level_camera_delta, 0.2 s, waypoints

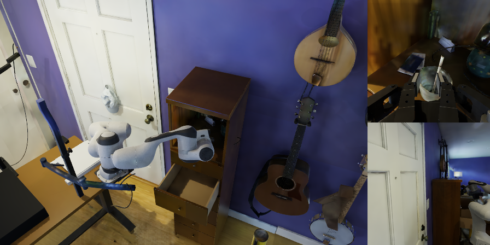R 96 1120 1210, 0 49 87, 99 -12 7, 28. Camera 856, -1 64 77, 100 1 0

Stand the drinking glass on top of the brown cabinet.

R490502498495500497501
